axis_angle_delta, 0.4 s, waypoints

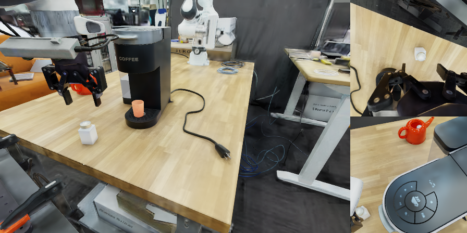R 356 0 130, 5 2 -100, -50 87 0, 78. Camera 143 -443 337, 72 48 -50, 56 -83 2

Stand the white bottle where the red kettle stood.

position: -0.6 0.9 -1.9; rotation: -0.50 0.78 0.37 3.7; gripper: 7.7
